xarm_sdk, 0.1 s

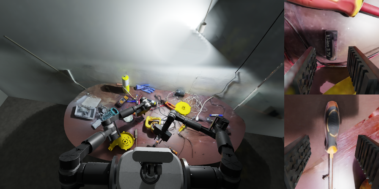R 328 -100 83, -33 28 -90, 60 80 3, 47. L 581 39 60, 1 -1 -100, 56 -83 2, 32. Camera -97 49 1439, 55 0 -83, 3 -100 2
right.set_servo_cartesian([327.9, -100.1, 83.4, 178.2, -25.5, 144.0])
right.set_gripper_position(500)
left.set_servo_cartesian([580.6, 39.1, 59.9, 179.1, -0.2, 34.2])
left.set_gripper_position(343)

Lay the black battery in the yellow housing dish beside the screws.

right.set_servo_cartesian([328.0, -100.3, 83.5, 178.2, -25.5, 144.0])
right.set_gripper_position(503)
left.set_servo_cartesian([577.8, 36.9, 16.5, 179.6, -0.5, 34.6])
left.set_gripper_position(334)
